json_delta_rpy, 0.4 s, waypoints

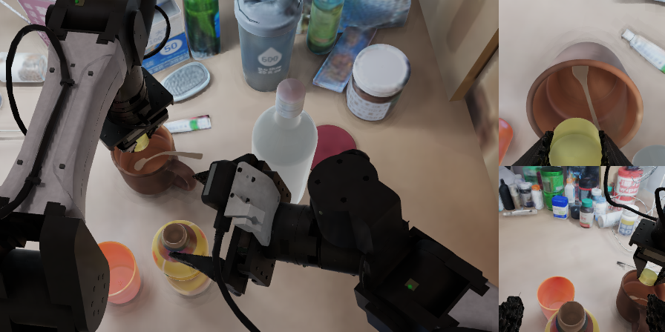R 251 65 260, 36 88 -31, 93 -37 3, 85. L 418 140 129, -1 5 -100, 60 -80 -4, 30. Camera 60 30 828, 39 -5 -92, -12 -99 0

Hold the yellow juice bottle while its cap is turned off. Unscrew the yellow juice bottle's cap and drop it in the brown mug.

{"right": {"position": {"x": 7.7, "y": 18.7, "z": -51.8}, "rotation": {"roll": -22.0, "pitch": 10.8, "yaw": -4.9}, "grip": 0.67}, "left": {"position": {"x": 1.4, "y": -0.8, "z": -11.4}, "rotation": {"roll": -2.3, "pitch": 0.7, "yaw": 0.5}, "grip": 0.00}}
